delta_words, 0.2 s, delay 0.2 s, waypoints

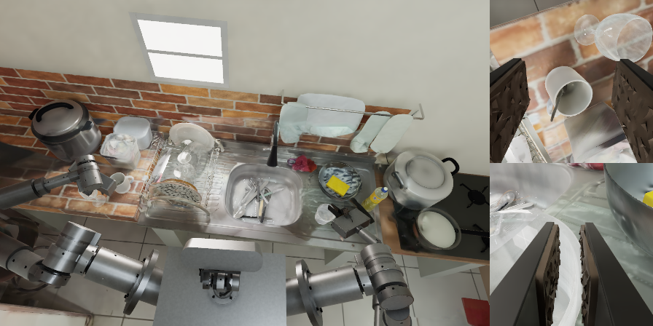R 451 1251 503, -47 42 78, 88 13 46, 9. L -556 1012 482, -31 94 15, -86 -34 37, 43. Camera 1328, 2 86 51, 100 -3 0

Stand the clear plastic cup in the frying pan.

R down 1 tipright 1 open 33 L right 0 tipaway 0 open 1
